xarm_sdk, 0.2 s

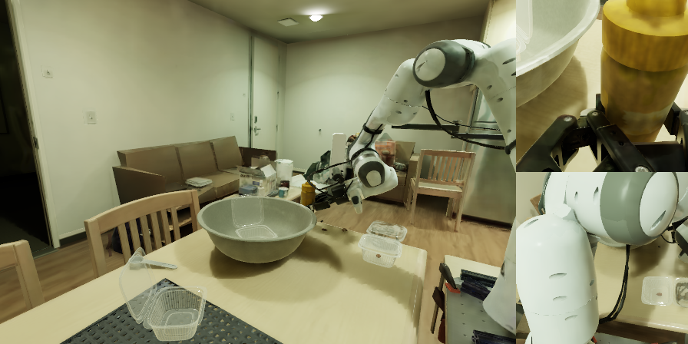R 615 -201 89, 85 31 -43, 35 -94 0, 54. Camera 229 747 463, 54 -81 -23, -83 -56 2
arm.set_servo_cartesian([615.4, -201.3, 89.0, 179.8, -64.6, 20.5])
arm.set_gripper_position(519)

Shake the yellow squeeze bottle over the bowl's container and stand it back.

arm.set_servo_cartesian([614.9, -201.9, 132.2, 179.7, -64.6, 20.6])
arm.set_gripper_position(133)
